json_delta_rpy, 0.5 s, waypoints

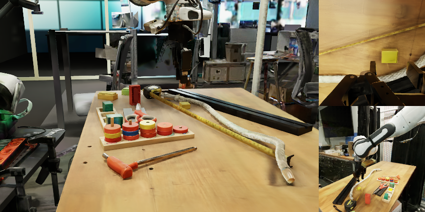R 624 158 97, 3 0 -100, -23 97 -1, 44. Camera 600 -754 265, -4 96 -27, 100 5 0

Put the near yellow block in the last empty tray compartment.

{"arm": {"position": {"x": 13.5, "y": 15.4, "z": -8.7}, "rotation": {"roll": -0.3, "pitch": 1.8, "yaw": 0.1}}}
